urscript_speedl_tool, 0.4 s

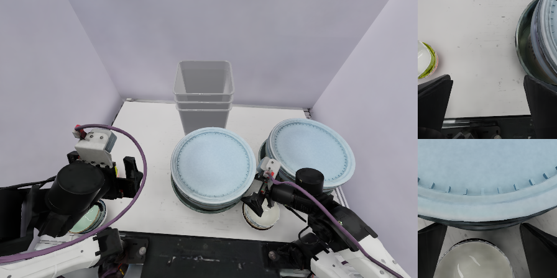R 141 542 191, -74 45 50, 56 1 83, 85. L -223 413 186, 9 53 84, 99 0 -10, 84. Camera 711, 1 81 58, 100 -1 0

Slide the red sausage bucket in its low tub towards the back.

speedl(in_tool([0.037, -0.006, 0.014, 0.04, 0.08, -0.04]), a=5) # right
rq_move(1) # right
speedl(in_tool([-0.001, 0.002, -0.001, -0.01, 0.00, 0.00]), a=5) # left
rq_move(2) # left
